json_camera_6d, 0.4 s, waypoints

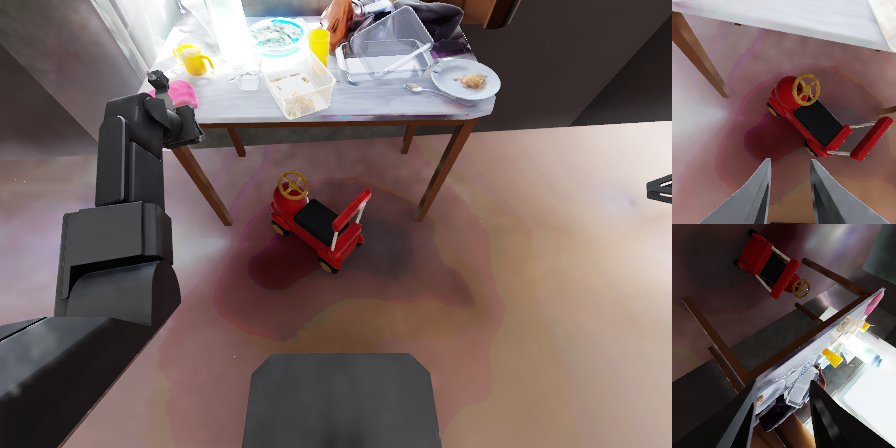R 547 -58 462, -65 1 76, -74 -26 -63, 38. L -326 -203 630, 8 -10 99, 98 -18 -9, 27. Base. Camera 558, 1 -50 -86
{"right": {"position": [0.547, -0.058, 0.462], "rotation": [-0.192, 0.967, -0.170, -0.736, -0.256, -0.626], "gripper": 0.038}, "left": {"position": [-0.326, -0.203, 0.630], "rotation": [-0.183, -0.979, -0.084, 0.980, -0.175, -0.093], "gripper": 0.027}, "base": [0.000, 0.000, 0.000]}

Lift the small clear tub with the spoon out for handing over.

{"right": {"position": [0.547, -0.058, 0.462], "rotation": [-0.193, 0.966, -0.172, -0.735, -0.258, -0.627], "gripper": 0.038}, "left": {"position": [-0.326, -0.203, 0.630], "rotation": [-0.182, -0.980, -0.083, 0.980, -0.174, -0.092], "gripper": 0.027}, "base": [0.020, 0.002, -0.003]}
